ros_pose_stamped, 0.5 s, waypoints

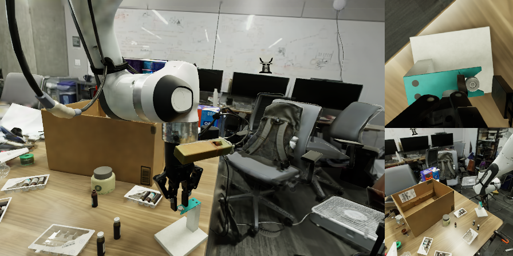R 440 -211 126, -9 -10 -99, -75 66 0, 26. Camera 27 -302 449, 95 17 -27, 20 -97 9
pose: {position: {x: 0.4399, y: -0.2112, z: 0.1260}, orientation: {x: 0.412, y: -0.909, z: 0.028, w: 0.061}}
gripper: {position: 0.0262}

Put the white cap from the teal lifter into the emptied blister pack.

pose: {position: {x: 0.4437, y: -0.2135, z: 0.1195}, orientation: {x: 0.412, y: -0.909, z: 0.027, w: 0.063}}
gripper: {position: 0.0270}
